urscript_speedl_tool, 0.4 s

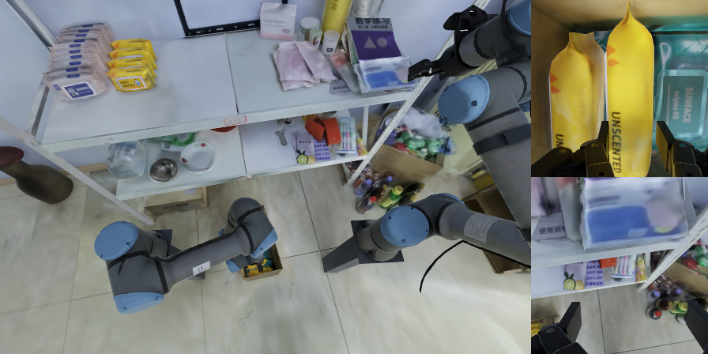R 463 511 581, -1 87 49, 100 -1 4, 87. L -46 1563 205, 1 100 -5, -28 6 96, 41. Camera 1691, 0 89 45, 100 0 0

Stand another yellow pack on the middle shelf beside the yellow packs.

speedl(in_tool([0.000, 0.000, 0.000, 0.00, 0.00, 0.00]), a=5) # right
rq_move(1) # right
speedl(in_tool([0.028, 0.004, 0.000, -0.01, -0.01, -0.04]), a=5) # left
rq_move(136) # left
